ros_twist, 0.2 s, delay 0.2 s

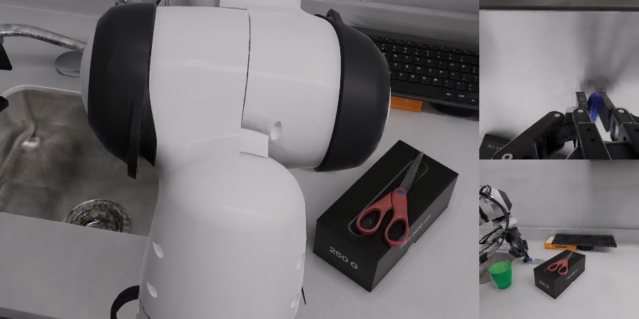R 565 20 24, -3 -40 -91, 100 -2 -2, 14. Camera -196 -78 885, 65 11 -75, 17 -99 0

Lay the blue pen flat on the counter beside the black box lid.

twist: {linear: {x: -0.001, y: -0.001, z: -0.003}, angular: {x: 0.00, y: 0.00, z: 0.00}}
gripper: {position: 0.000}
